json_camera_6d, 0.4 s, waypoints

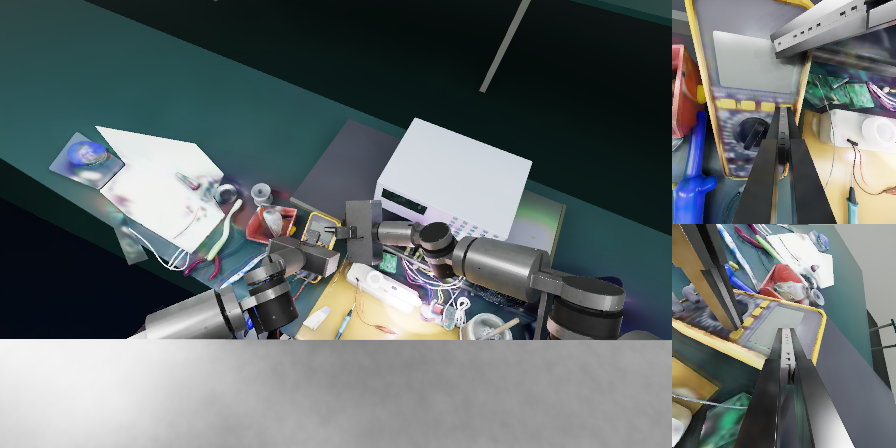R -16 14 829, -73 -3 68, -4 -100 -8, 0. L -38 61 831, 31 -8 95, 92 26 -28, 0. Base. Camera 869, 0 -47 -88
{"right": {"position": [-0.016, 0.014, 0.829], "rotation": [-0.677, 0.085, -0.731, -0.036, -0.996, -0.082], "gripper": 0.000}, "left": {"position": [-0.038, 0.061, 0.831], "rotation": [0.227, -0.961, -0.158, 0.922, 0.264, -0.284], "gripper": 0.000}, "base": [0.000, 0.000, 0.000]}

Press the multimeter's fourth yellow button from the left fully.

{"right": {"position": [-0.016, 0.014, 0.829], "rotation": [-0.677, 0.085, -0.731, -0.036, -0.996, -0.083], "gripper": 0.000}, "left": {"position": [-0.036, 0.059, 0.834], "rotation": [0.224, -0.961, -0.160, 0.922, 0.262, -0.284], "gripper": 0.000}, "base": [0.000, 0.000, 0.000]}
